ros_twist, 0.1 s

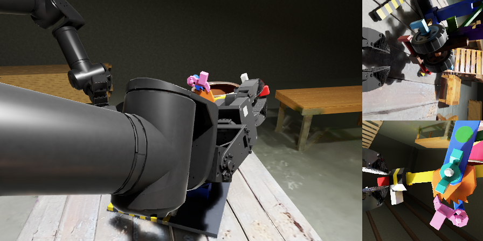R 670 -116 297, 68 73 10, -26 10 96, 21. L 349 118 51, 23 -86 -46, -97 -25 -1, 23. Camera 424 -588 467, 16 90 -41, 99 -17 0

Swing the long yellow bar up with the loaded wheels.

right_twist: {linear: {x: 0.014, y: -0.006, z: -0.058}, angular: {x: 0.17, y: 0.46, z: 0.00}}
right_gripper: {position: 0.020}
left_twist: {linear: {x: 0.000, y: 0.000, z: 0.000}, angular: {x: 0.00, y: 0.00, z: 0.00}}
left_gripper: {position: 0.023}
